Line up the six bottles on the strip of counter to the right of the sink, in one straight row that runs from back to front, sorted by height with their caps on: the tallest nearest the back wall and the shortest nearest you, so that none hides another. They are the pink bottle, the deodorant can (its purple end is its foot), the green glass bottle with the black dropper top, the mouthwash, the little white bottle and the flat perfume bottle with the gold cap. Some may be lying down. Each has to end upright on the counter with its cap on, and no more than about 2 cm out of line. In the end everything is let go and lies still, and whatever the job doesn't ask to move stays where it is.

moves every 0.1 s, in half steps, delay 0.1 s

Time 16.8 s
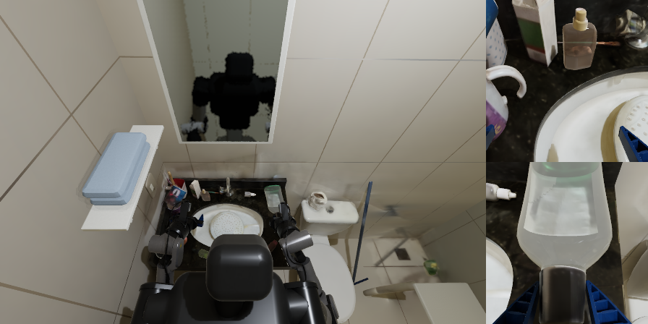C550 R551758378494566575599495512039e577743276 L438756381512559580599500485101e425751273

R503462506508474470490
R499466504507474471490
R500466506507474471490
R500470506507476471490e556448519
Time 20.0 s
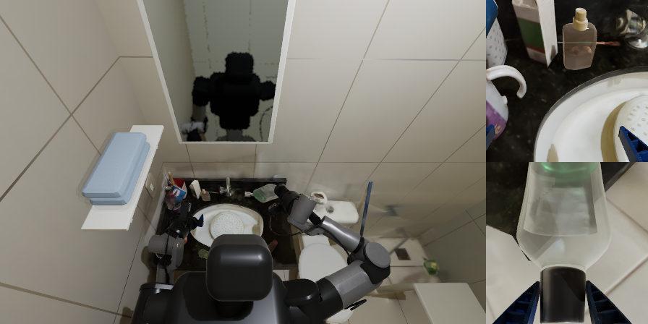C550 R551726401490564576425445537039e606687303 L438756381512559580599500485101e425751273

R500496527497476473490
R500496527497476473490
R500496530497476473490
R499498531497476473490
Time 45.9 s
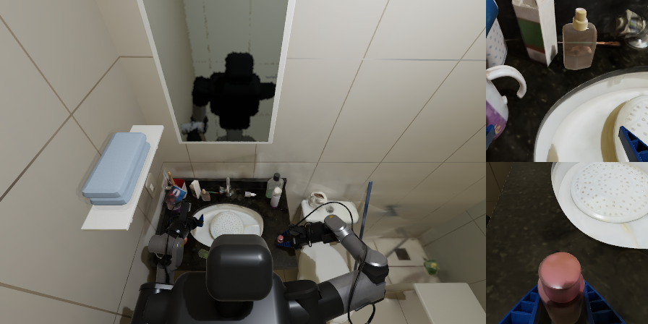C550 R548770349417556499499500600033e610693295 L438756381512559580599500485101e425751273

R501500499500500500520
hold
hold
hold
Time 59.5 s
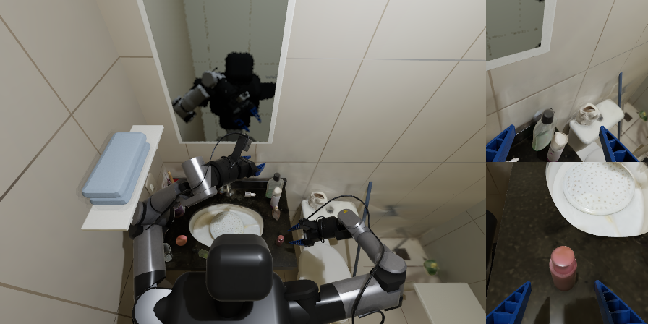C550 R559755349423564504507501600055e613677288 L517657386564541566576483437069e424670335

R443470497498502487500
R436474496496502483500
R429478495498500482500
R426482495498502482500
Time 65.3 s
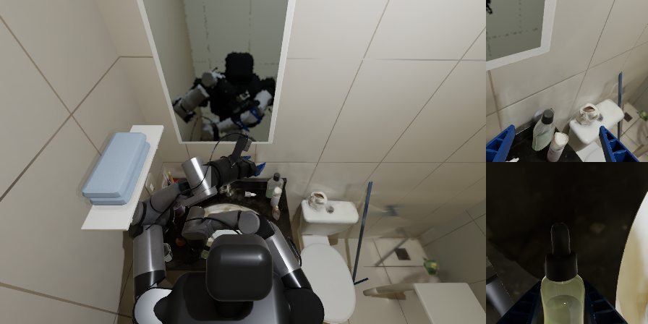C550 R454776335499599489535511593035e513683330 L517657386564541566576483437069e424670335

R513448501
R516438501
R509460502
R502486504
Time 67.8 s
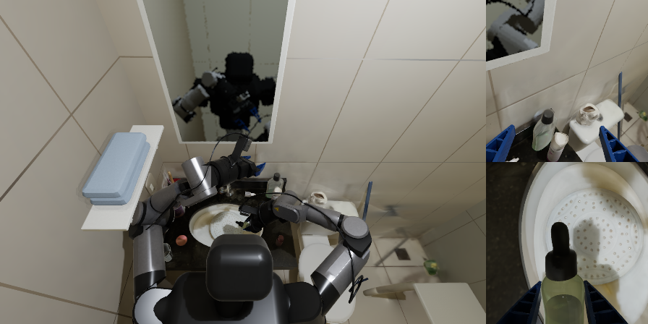C550 R507751361441581504511503599035e596676317 L517657386564541566576483437069e424670335

R569490528504506531490
R571492526506510532490
R570494521504512534490e537542442
R569498517504514534490e531546445
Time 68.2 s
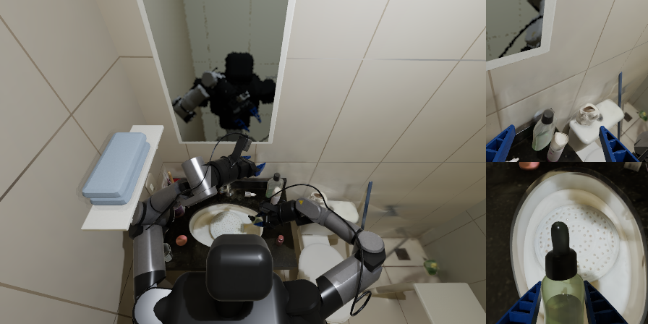C550 R522747367422561510513501599035e606683305 L517657386564541566576483437069e424670335

R566498514505516537490
R563502511506518535490
R561504510504518534490
R555506504506518532490
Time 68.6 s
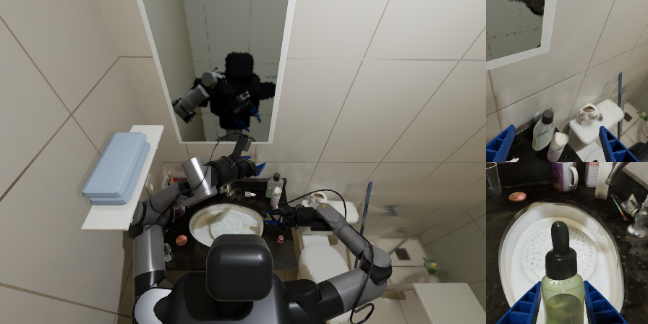C550 R532746369411541521522499597035e610690296 L517657386564541566576483437069e424670335

R550508505509520532490
R544514502509522532490
R543518501509522532490
R538530500508520529490
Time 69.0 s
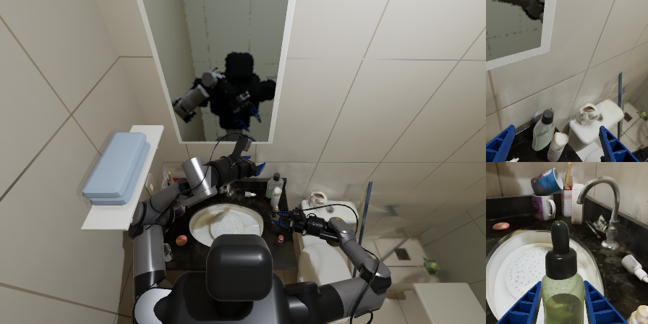C550 R542746371408517535536499593035e610701289 L517657386564541566576483437069e424670335

R537540501510518528490
R527554500505512515490
R519560503500506506490
R509538502e475538510
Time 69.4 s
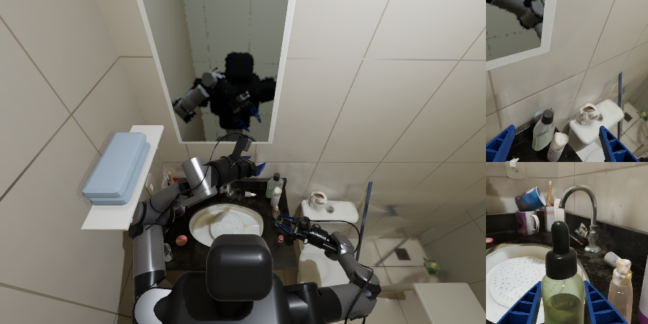C550 R549756371411501545545500589035e605714286 L517657386564541566576483437069e424670335

R502530504
R502528504
R500530503
R499522501
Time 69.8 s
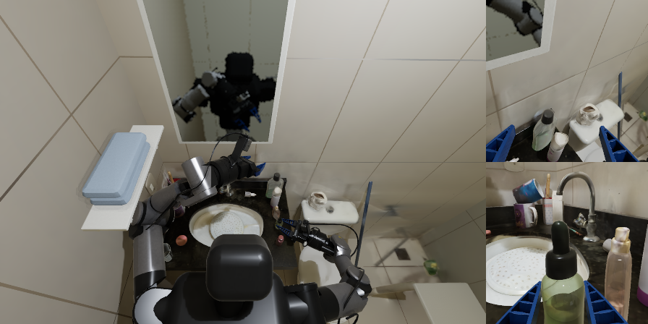C550 R550764371411501546546500589035e600720289 L517657386564541566576483437069e424670335

R499512501
R499510501
R499510501
R497512500
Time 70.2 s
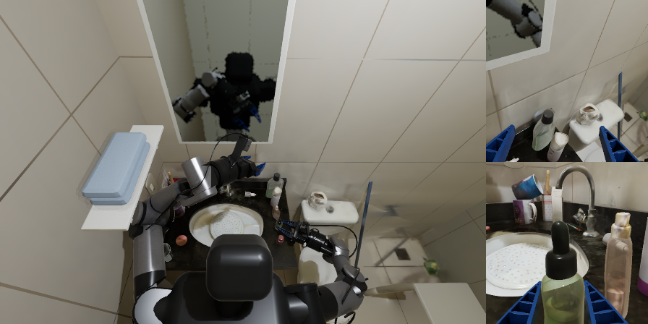C550 R550766371411501546546500589035e598722290 L517657386564541566576483437069e424670335

R497510500
R499510501
R499508501
R497502500500498500514
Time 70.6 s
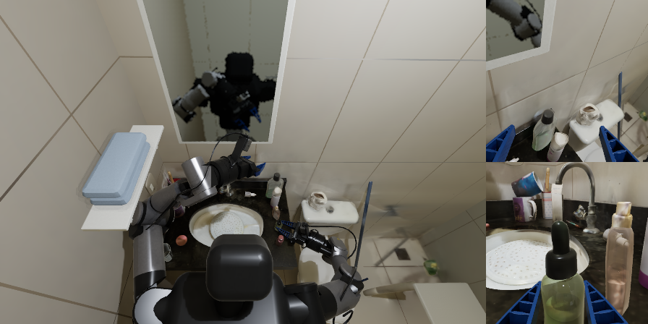C550 R550769371411501546546500589035e596724292 L517657386564541566576483437069e424670335

R497496500500498500514
R499496501500500500512
hold
hold
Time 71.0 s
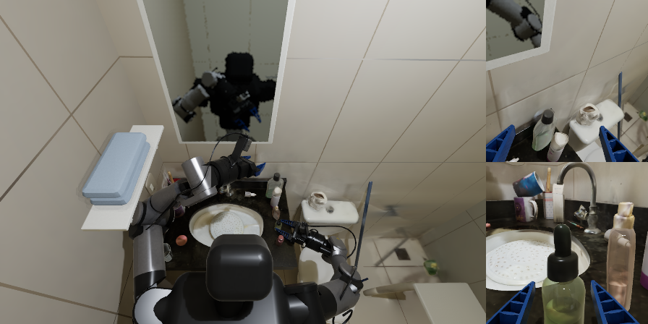C550 R549768371411501545545500589047e596723292 L517657386564541566576483437069e424670335

hold
hold
R501476501500498497500
R501454501500494497500
R504426498501490496500
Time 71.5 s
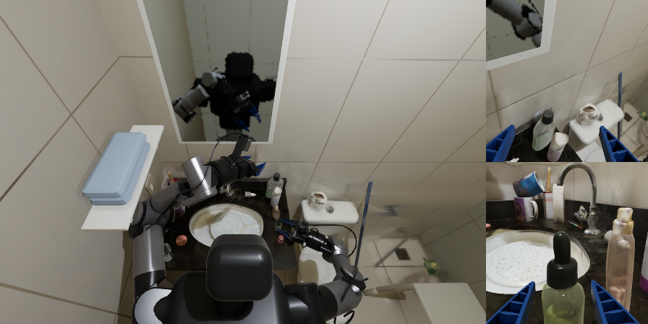C550 R550765371410502544544500590047e599721291 L517657386564541566576483437069e424670335

R503414497500486492500
R497412503502480480500
R492416509503474473500
R474436522505480467500
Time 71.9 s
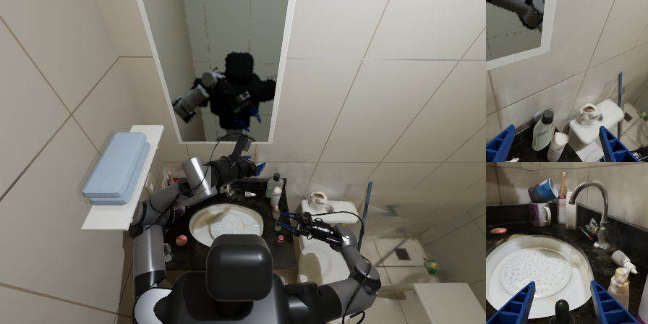C550 R550749371406511533533497594047e606708291 L517657386564541566576483437069e424670335

R459458530507486463500e508446524
R445476531504492463500e504454522
R442476540505496464500
R440486540503498464500
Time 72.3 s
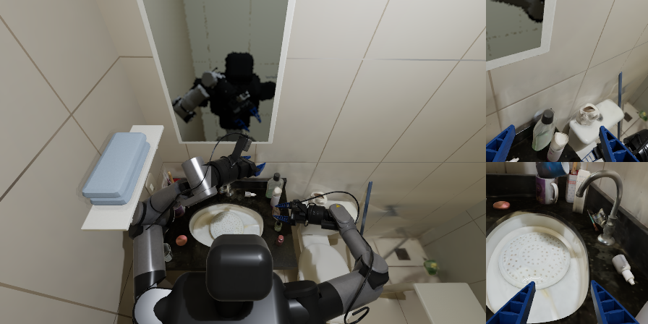C550 R540742378412539526523488596047e608695298 L517657386564541566576483437069e424670335

R440488543504500463500
R441494544504502463500
R443496545503502464500
R444504549504502466500
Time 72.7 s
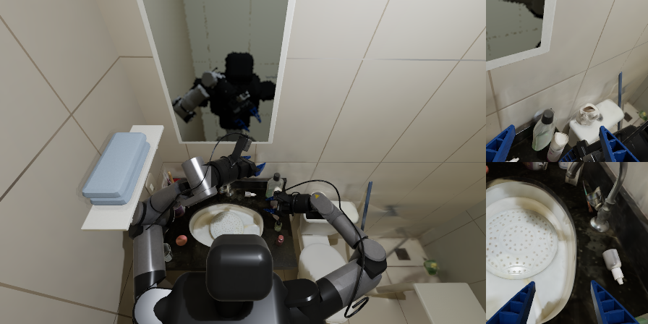C550 R531743387424559529523483596047e605687305 L517657386564541566576483437069e424670335

R447508552504502466500
R456516555503504467500
R463522558504504469500e437498564
R473530557503502470500e433508558
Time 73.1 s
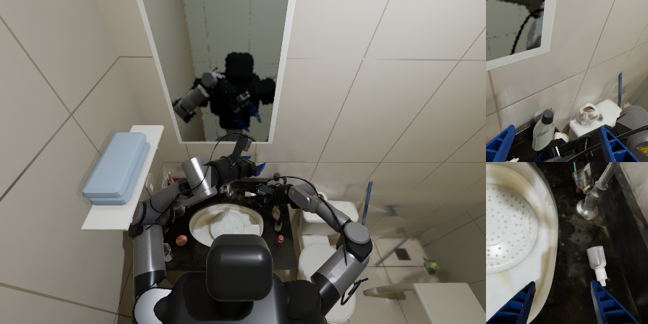C550 R523747398443575532522476595047e595683318 L517657386564541566576483437069e424670335

R477536555500502473500
R486520533499502486500
R490520526501502487500
R497528533501504484500
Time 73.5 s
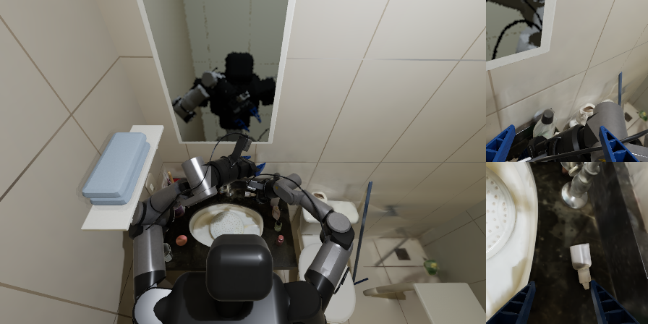C550 R520753408457583534520472594047e583685328 L517657386564541566576483437069e424670335

R490530529501502484500
R495516517500502492500
R495514512500500494500
R496518513500500494500
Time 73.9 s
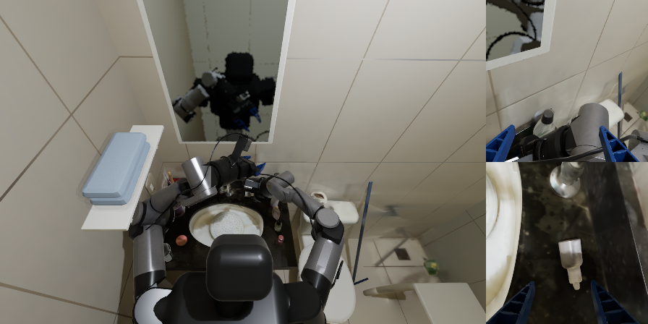C550 R519757412463586535520470593047e577685331 L517657386564541566576483437069e424670335

R493518510500500494500
R496514510
R498512509501500496500
R497512506
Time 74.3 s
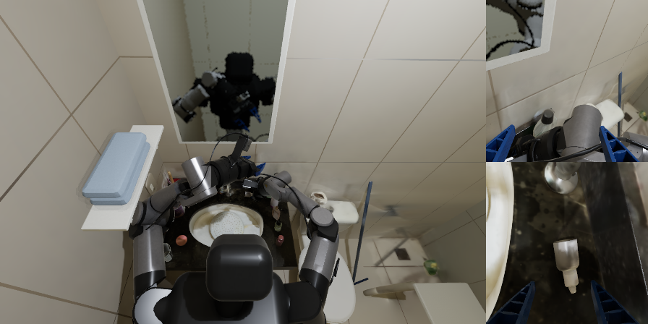C550 R518761414466587535519470593047e572687333 L517657386564541566576483437069e424670335

R495510506500500497500
R496508507498500496500
R497508506
R499504504
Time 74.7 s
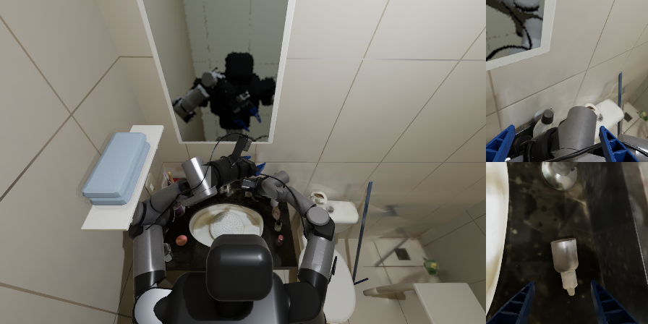C550 R518762416468588535519470593047e570688334 L517657386564541566576483437069e424670335

R499504501
hold
hold
hold
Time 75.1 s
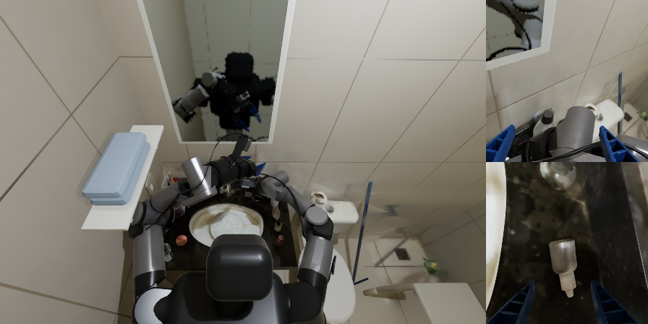C550 R517763416468588535519470593047e567689334 L517657386564541566576483437069e424670335

hold
R490520508501494499500
R481540515501488499500
R477550517500494500500
R480548519
R482540516500500500492
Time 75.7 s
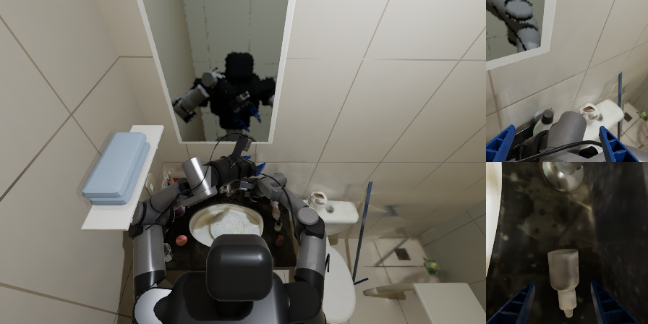C550 R514772420468588534513468594047e560693336 L517657386564541566576483437069e424670335

R486532512500500500492
R492516506499502501460
R496504502499502501460
R500500500500500500471
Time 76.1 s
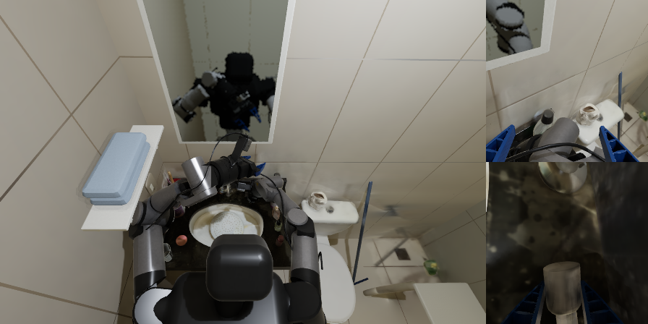C550 R512776421467588534513469594029e554697336 L517657386564541566576483437069e424670335

R500500500500500500471
R500498500500500500471
R503482494
R504464490
R506446487
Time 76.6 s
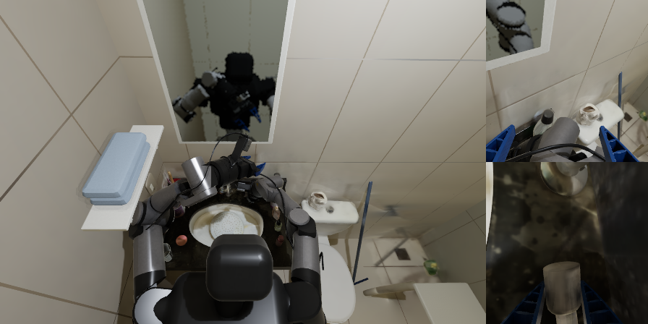C550 R512773420467588533514469594029e557694336 L517657386564541566576483437069e424670335

R506436484
R504458490
R503486497
R501500499
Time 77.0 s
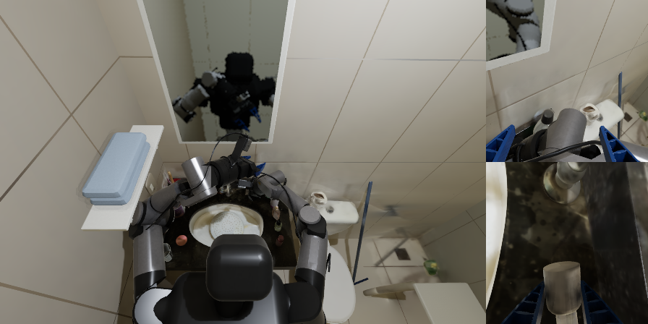C550 R513764418467588534513469594029e563690336 L517657386564541566576483437069e424670335

hold
hold
R498482490495506506490
R493462478488512513490
R493450469483516519490
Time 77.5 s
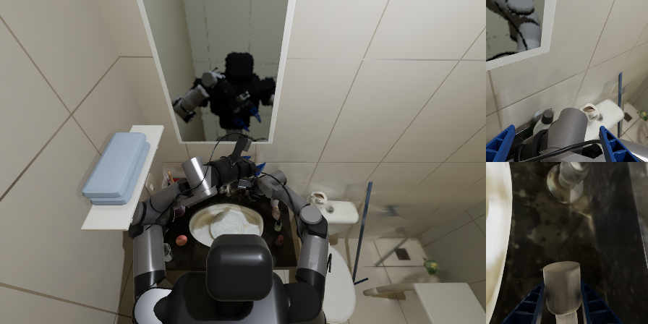C550 R513763416466588532517473595029e565689335 L517657386564541566576483437069e424670335

R497450462477518520490
R505454459475518518490
R508458459474518517490
R515464454472518515490
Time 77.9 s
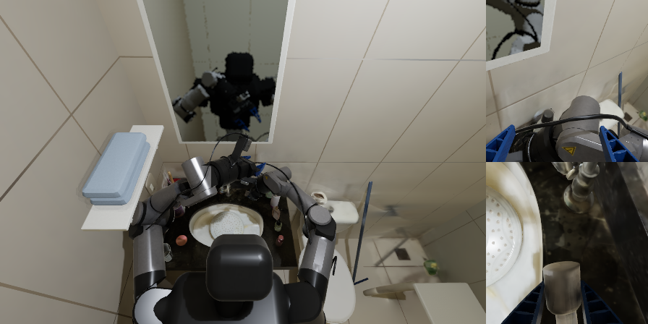C550 R513754407457588521533493594029e571685334 L517657386564541566576483437069e424670335

R518468454472520515490
R523472451471520514490
R526478448469518513490
R529482448469518513490
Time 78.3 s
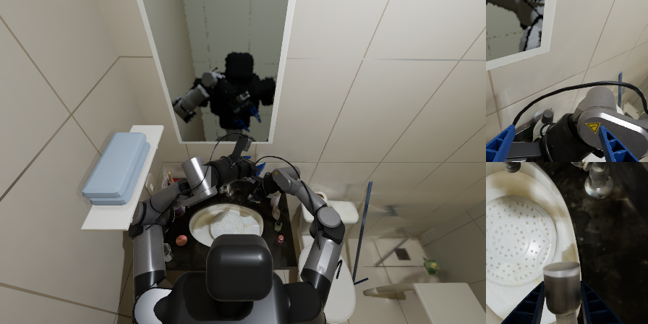C550 R517747395449586507546520586029e578683331 L517657386564541566576483437069e424670335

R531484448468518511490
R533486446469518510490
R533488449469520510490
R533492446468520509490
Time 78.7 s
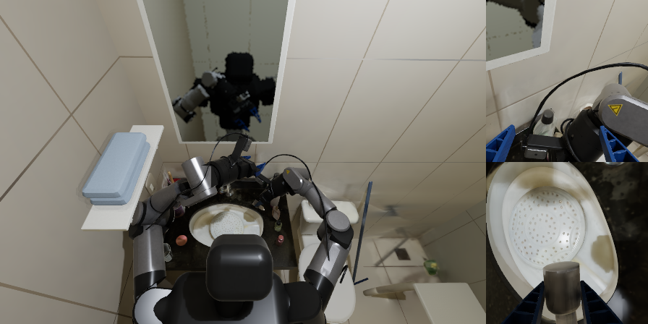C550 R522744385443582496554541574029e583682328 L517657386564541566576483437069e424670335

R533494446468518509490
R533494446469518510490
R533496449469520510490
R533498449468520509490
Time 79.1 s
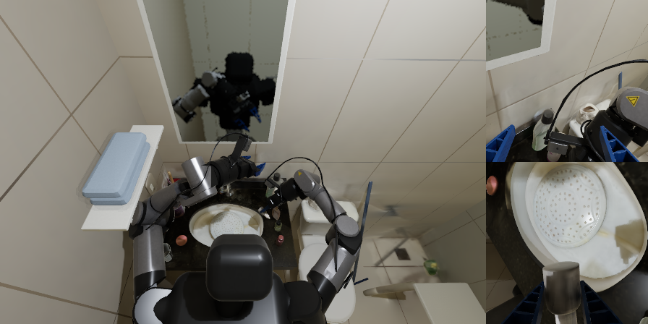C550 R529742374436576486560560554029e590683323 L517657386564541566576483437069e424670335

R533498449468520509490
R530498449468520509490
R529500450468520509490
R526502453469520510490e526494472
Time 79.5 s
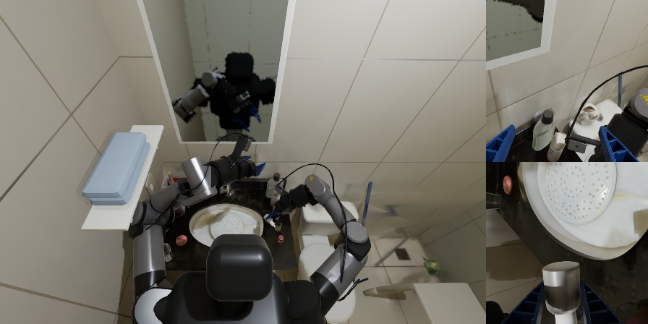C550 R535742364429567479561574529029e596684317 L517657386564541566576483437069e424670335

R526502453469520510490e526492472
R528504455469520507490
R523504456468520509490
R522504458468522509490
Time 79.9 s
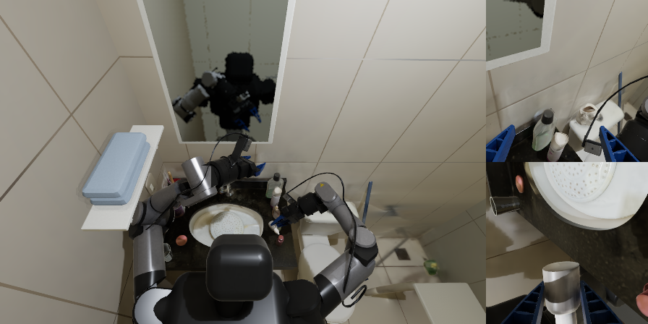C550 R539741355421556477558582502029e601683311 L517657386564541566576483437069e424670335

R521504459469522510490
R518506462469522510490
R517508464468522509490
R515508468469522507490
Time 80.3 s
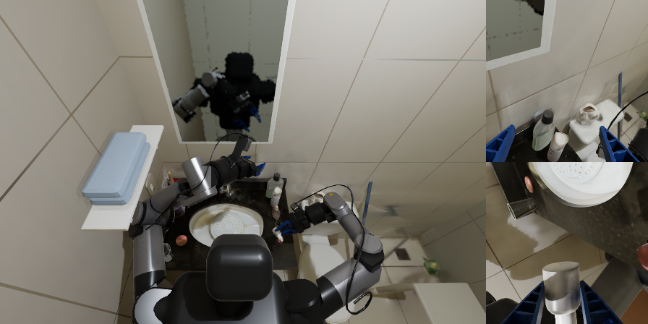C550 R543741347413545478550583475029e606684305 L517657386564541566576483437069e424670335

R514508470471524508490
R513508471471524508490
R513510471469524507490
R512510475471524508490
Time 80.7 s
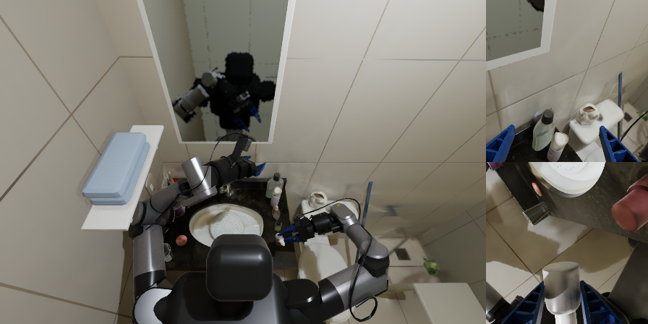C550 R546742341407534486536577447029e609684298 L517657386564541566576483437069e424670335

R510512477469524510490
R509514481469524507490
R509516481469524507490
R509516484469524507490
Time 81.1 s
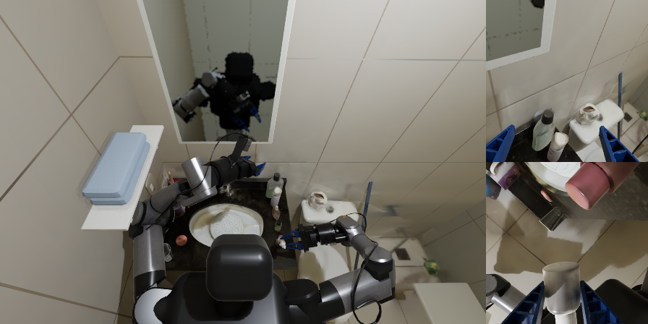C550 R547744338404527495522566429029e611684293 L517657386564541566576483437069e424670335

R508518485469524507490
R506518487471524506490
R505520488469524507490
R507522490469524507490
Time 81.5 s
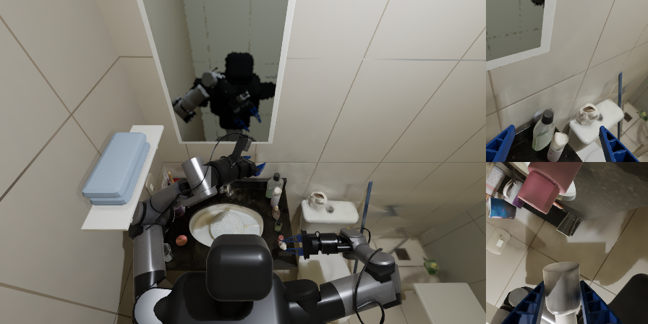C550 R549748335403521509502547412029e613684289 L517657386564541566576483437069e424670335

R505526491471524506490
R505528491471524506490
R504530493469524507490
R505532494468524506490
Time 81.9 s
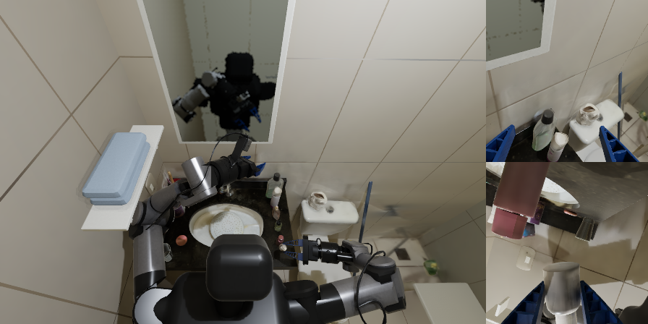C550 R550753334404520522484527405029e614685286 L517657386564541566576483437069e424670335

R503534494469522504490
R503540494469522504490
R501542496469524507490
R497546494473520506490
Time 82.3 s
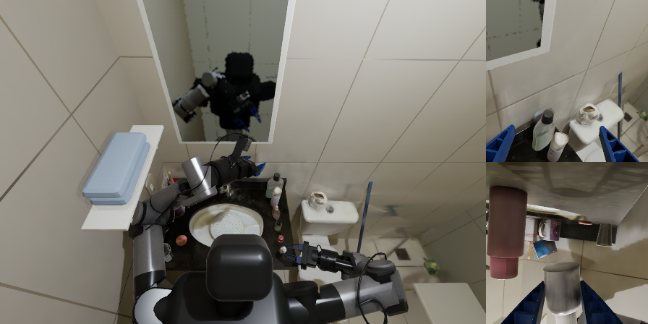C550 R551760334408522533467505406029e614687284 L517657386564541566576483437069e424670335

R495544493480514504490
R496536496486510504490
R497530497487508502490
R499518499493504502490
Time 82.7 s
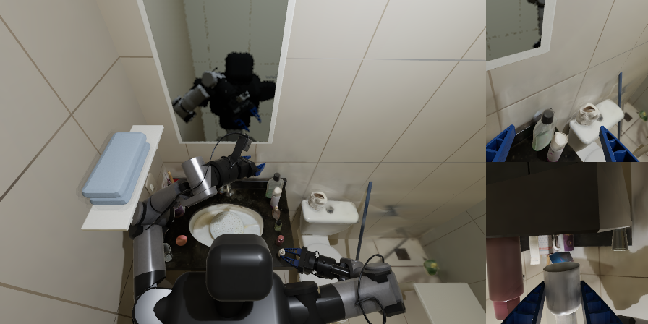C550 R550767334411524538460494409029e613691284 L517657386564541566576483437069e424670335

R499514499
R500516500
R499514499
R499512499e500514492
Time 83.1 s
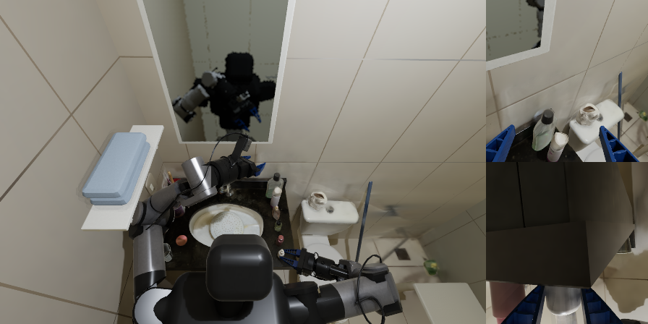C550 R550771334411524538459492409029e613694284 L517657386564541566576483437069e424670335

R499510499e500512492
R501512501
R500512500
R499508499
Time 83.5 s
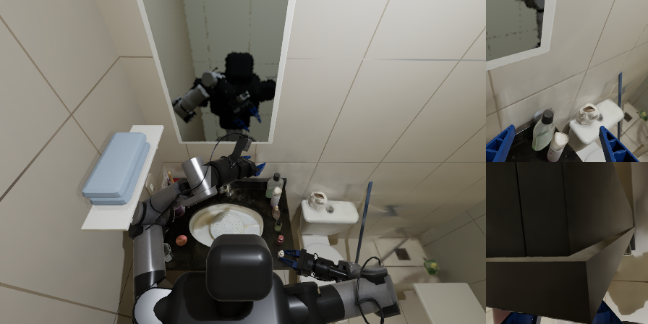C550 R550773334411525538459492409029e613696283 L517657386564541566576483437069e424670335

R499504499
hold
hold
hold
